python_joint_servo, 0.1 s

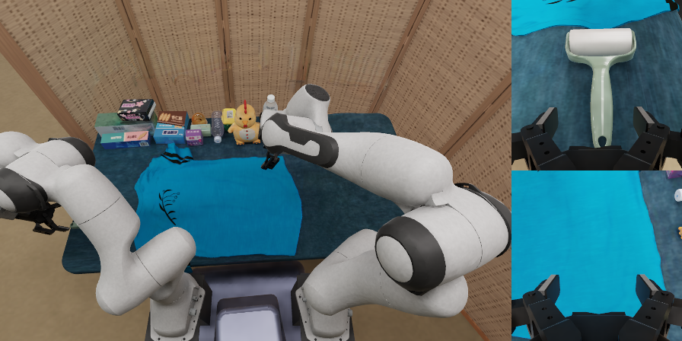R joints 39 -25 -20 -150 17 136 -119, 392 -50 267, 4 37 -93, 99 -11 0, 77. L joints 42 43 31 -98 -35 89 131, 249 678 66, 7 -69 -72, -100 -7 -3, 77. Camera -186 -17 1094, 53 0 -85, 1 -100 0
right.servo_j([0.682, -0.429, -0.341, -2.617, 0.291, 2.368, -2.080])
right.gripper.move(0.077)
left.servo_j([0.731, 0.756, 0.548, -1.704, -0.617, 1.553, 2.285])
left.gripper.move(0.077)

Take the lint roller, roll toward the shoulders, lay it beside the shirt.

left.servo_j([0.743, 0.673, 0.579, -1.634, -0.544, 1.413, 2.217])
